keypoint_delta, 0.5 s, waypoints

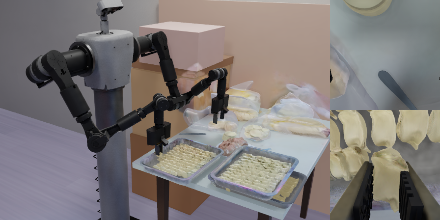R -30 833 1664, 0 100 1, -63 0 -78, 17. L 316 790 2007, -3 100 1, -58 -1 -82, 80. Camera 912, 0 34 94, 100 0 0

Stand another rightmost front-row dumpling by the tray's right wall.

R569507377496499494503499500
